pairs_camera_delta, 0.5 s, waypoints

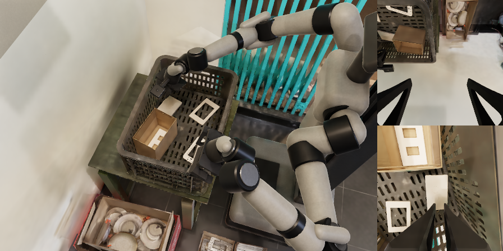R -88 -120 1239, -27 57 78, -81 -57 13, 13. L 17 87 850, -52 27 81, -30 83 -47, 89. Camera 1702, 0 -51 -86

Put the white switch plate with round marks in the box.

R: position x=+28 y=-30 z=+71 rotation rx=-3.0 ry=+1.0 rz=+0.0 grip=-1 | L: position x=+0 y=+0 z=+0 rotation rx=+0.0 ry=+0.0 rz=+0.1
